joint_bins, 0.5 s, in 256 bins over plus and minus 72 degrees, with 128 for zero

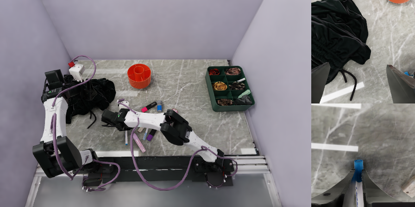R joints 70 141 116 -51 29 60, 222 161 19, 51 5 -86, 10 -99 1, 12. L joints 18 73 62 -35 33 20, 332 335 217, 73 -33 -60, -32 -94 12, 86. Camera -175 11 956, 50 -2 -86, -1 -100 2

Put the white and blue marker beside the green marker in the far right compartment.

128 126 147 106 128 128 0 128 128 128 128 128 128 255
